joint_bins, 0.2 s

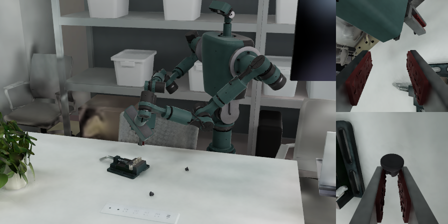R joints 156 -120 20 39 48 -79 -63, 464 48 70, 16 18 -97, -77 -59 -24, 10. L joints -132 -108 84 -73 -41 106 133, 521 130 184, -7 -83 -55, -46 52 -72, 31. Camera 947 1738 870, -32 -88 -34, -94 34 0

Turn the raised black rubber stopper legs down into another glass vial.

129 128 124 129 124 129 121 0 128 128 128 128 128 128 128 93
